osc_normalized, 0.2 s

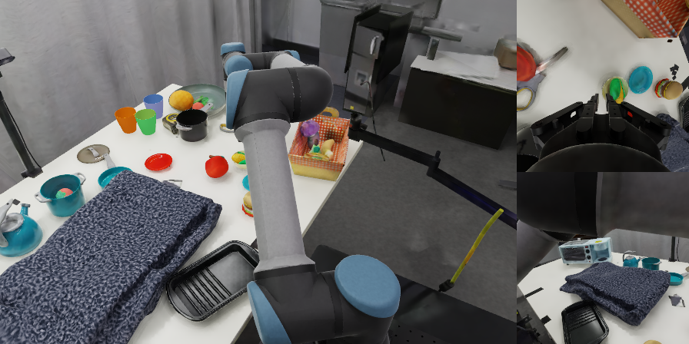R 586 -505 93, -18 19 -97, -67 69 26, 16. Camera -49 472 892, 38 -67 -64, -87 -50 0

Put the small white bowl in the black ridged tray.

[-0.009, 0.015, -0.055, 0.000, 0.000, 0.000, 0.62]
